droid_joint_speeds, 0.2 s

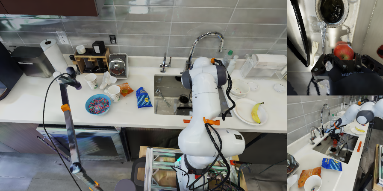R joints 4 68 -24 -81 38 142 51, 658 -187 28, 0 1 -100, 100 4 0, 70. Camera -267 249 1131, 62 5 -78, 8 -100 0

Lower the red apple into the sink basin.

[-0.03, -0.02, 0.04, -0.01, -0.06, 0.02, 0.03, 0.66]
